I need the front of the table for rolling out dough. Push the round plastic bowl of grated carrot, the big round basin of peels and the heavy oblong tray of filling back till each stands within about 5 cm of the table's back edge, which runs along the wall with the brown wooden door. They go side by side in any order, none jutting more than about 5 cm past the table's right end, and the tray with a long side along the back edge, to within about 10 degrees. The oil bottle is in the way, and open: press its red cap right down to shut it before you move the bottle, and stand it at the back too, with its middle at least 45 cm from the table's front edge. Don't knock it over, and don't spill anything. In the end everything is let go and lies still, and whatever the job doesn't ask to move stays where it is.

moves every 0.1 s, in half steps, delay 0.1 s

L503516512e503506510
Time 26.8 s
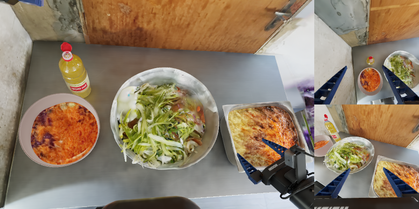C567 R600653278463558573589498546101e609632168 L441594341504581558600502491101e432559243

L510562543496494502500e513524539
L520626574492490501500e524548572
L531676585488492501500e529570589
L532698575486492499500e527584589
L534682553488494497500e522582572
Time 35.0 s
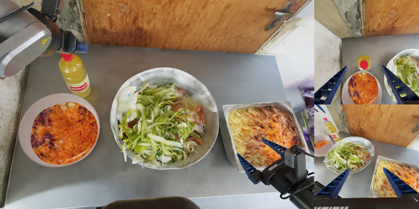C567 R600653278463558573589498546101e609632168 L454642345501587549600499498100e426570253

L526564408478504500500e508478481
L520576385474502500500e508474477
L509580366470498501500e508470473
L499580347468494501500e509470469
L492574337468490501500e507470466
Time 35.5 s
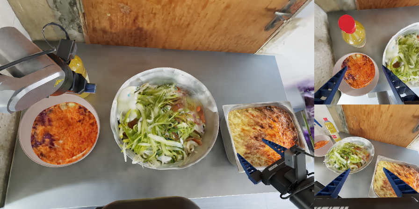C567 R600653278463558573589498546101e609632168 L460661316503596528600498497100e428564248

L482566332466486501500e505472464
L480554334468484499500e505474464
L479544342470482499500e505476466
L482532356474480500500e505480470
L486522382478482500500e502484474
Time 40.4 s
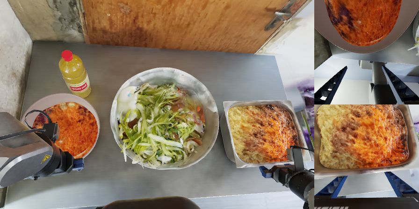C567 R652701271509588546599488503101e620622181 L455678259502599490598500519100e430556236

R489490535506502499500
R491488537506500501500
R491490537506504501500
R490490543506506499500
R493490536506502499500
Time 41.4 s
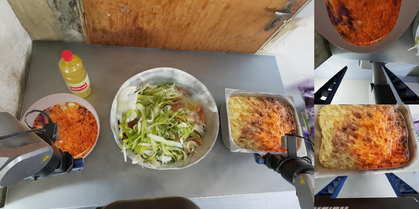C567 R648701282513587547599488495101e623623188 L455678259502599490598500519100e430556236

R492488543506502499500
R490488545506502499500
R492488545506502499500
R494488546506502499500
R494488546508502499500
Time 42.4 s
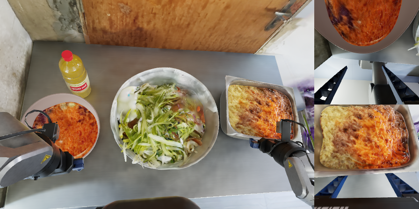C567 R647701296516586548599488488101e626623200 L455678259502599490598500519100e430556236

R498486546508500499500
R498486546506500499500
R498484548506500499500
R498484548508498499500
R498486546508498499500
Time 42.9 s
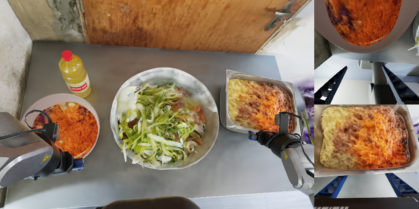C567 R647701303517586549598488487101e627623207 L455678259502599490598500519100e430556236

R498486546506498499500
R500486548506498501500
R500484548508498501500
R500484546508498499500
R500484546508496499500
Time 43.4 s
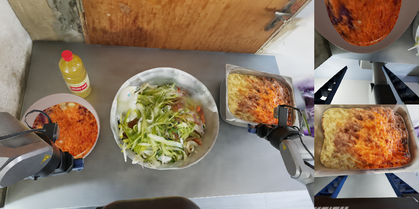C567 R647701311517585550598489487101e627624213 L455678259502599490598500519100e430556236

R500484546506496499500
R500484548506496501500
R500484546508496501500
R498486546508498501500
R498486546508496501500
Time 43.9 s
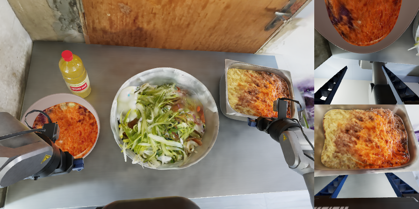C567 R648701318516584552599488489101e626627220 L455678259502599490598500519100e430556236

R500486546506496501500
R500486544506496501500
R498486546508496501500
R498488546508496501500
R498488546506496501500
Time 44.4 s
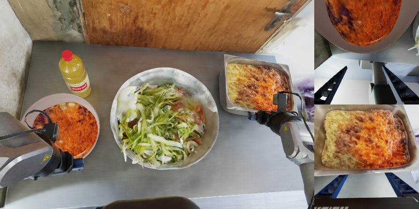C567 R649701326514583553599488492101e624630226 L455678259502599490598500519100e430556236

R498486544506496501500
R496486544508494501500
R496486544508494501500
R496488546508496503500
R496488544506496503500
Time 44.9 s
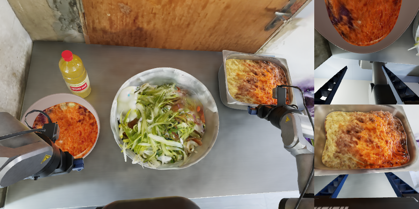C567 R651701333513583555599488496101e621633233 L455678259502599490598500519100e430556236

R494486544506496501500
R492486545506498501500
R492486547508498501500
R492486545508498503500
R492488543506498503500
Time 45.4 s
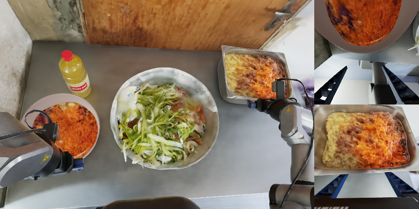C567 R651701340511582556599488498101e618635241 L455678259502599490598500519100e430556236

R490488543506500501500
R489486535506500501500
R490486527506498503500
R493480515
R489472507
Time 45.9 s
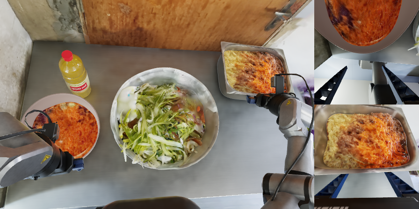C567 R651700345511581557599489498101e615634247 L455678259502599490598500519100e430556236

R485446493
R484426479
R486424477
R488436475
R496470482
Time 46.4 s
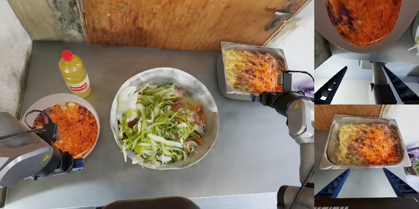C567 R647687341510580559599490498101e620630239 L455678259502599490598500519100e430556236

R501490494
hold
hold
hold
R489498507e500500500
R464498523506494504500e497504506
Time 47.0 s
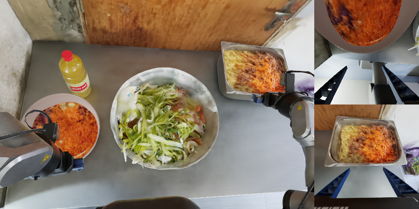C567 R646684340510580559599489498101e622628236 L455678259502599490598500519100e430556236

R426494546513484509500e493508511
R388490567519476514500e488512519
R351482580523468518500e483514529
R314468586528464522500e479516534
R284452586532462527500e474516540
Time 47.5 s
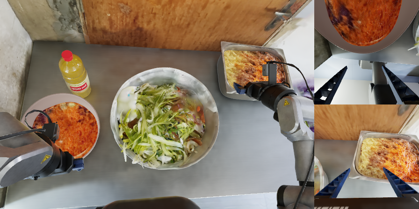C567 R620681354489571570599500516101e619630241 L455678259502599490598500519100e430556236

R256436578533460531500e470514548
R240418564535458533500e463512553
R227402545537458537500e457508559
R225388523535462539500e453502560
R229382497531464539500e447496562
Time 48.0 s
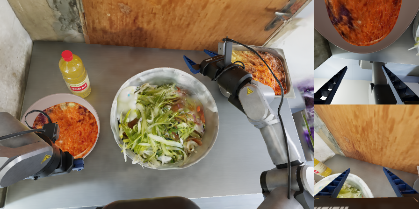C567 R557661370446536576584518551101e610633253 L455678259502599490598500519100e430556236

R239380474525466538500e442490563
R257390455519472538500e438482563
R274404441513476531500e435474561
R293428428506480525500e431466556
R314450422503484516500e427462552
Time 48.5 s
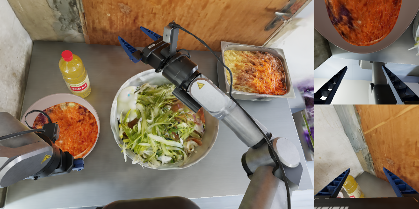C567 R496635362423502564561532573101e595629268 L455678259502599490598500519100e430556236

R336480420497490506500e428458546
R360506422494494497500e426452540
R384530424493498489500e429448532
R412552430496502480500e432446526
R437568436496504472500e436446519
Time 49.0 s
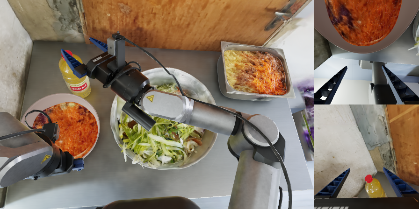C567 R461636344421504561558536573101e578618278 L455678259502599490598500519100e430556236

R464576449499508466500e441448513
R487576459503510464500e445450507
R507572468503510464500e449454504
R522564480505510464500e458458500
R529550488507510468500e464464499
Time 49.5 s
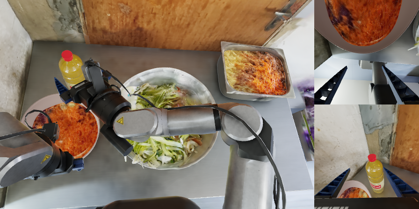C567 R457655333432527568573517566101e564607281 L455678259502599490598500519100e430556236

R529540492506508472500e470472497
R523526494506506478500e478480498
R514514497505504488500e486486499
R504504498e494494499
hold
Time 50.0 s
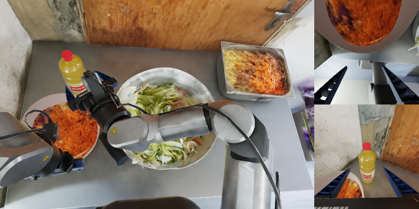C567 R463663332442536573579501562101e558601280 L455678259502599490598500519100e430556236

hold
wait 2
R496502504e496502500
R484510519e486510501
R475522536e474522502
R468534547e466532503
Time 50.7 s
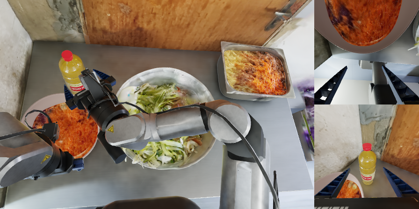C567 R461664335442535573578500562101e556603280 L455678259502599490598500519100e430556236

R465540553e458538500
R463542555e454542498
R466540551e456542496
R470536542e460538495
R479528532e470528493
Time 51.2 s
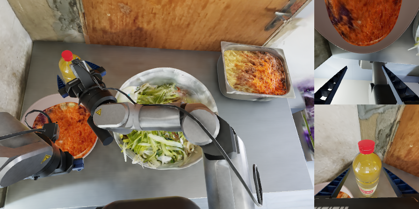C567 R451673347442535573578500562101e546611280 L455678259502599490598500519100e430556236

R488518519e482518496
R497508508e494508499
R500504502
hold
hold
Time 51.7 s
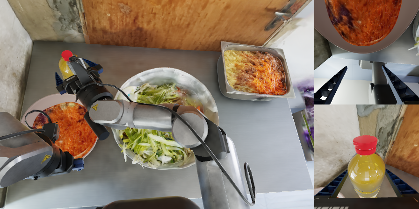C567 R449676351442536573579500562101e542615279 L455678259502599490598500519100e430556236

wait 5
R500500500500500500460
R500500500500500500460
R500500500500500500460
R500500500500500500460
R500500500500500500460
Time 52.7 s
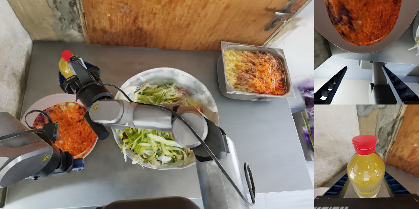C567 R449676351442536573579500562076e542615279 L455678259502599490598500519100e430556236

R500500500500500500460
R500500500500500500460
hold
R500482500
R500464500
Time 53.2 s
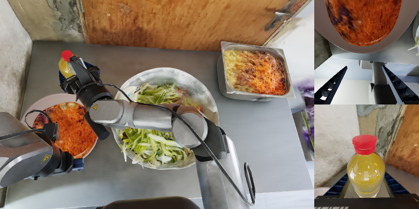C567 R449676351442536573579500562075e542614279 L455678259502599490598500519100e430556236

R500428502
R501396510e526450502
R499420512506500503490e522472502
R497458508503502506490
R500486504
